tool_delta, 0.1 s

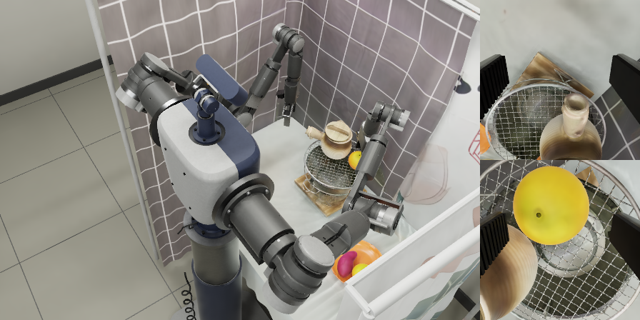R 443 1341 1155, 7 96 26, 7 26 -96, 73. L 185 1271 1287, 1 100 0, 31 -1 95, 72. Camera 1582, 0 76 65, 100 0 0

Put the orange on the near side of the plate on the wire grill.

R500504499500500500502 L500500500500500500502
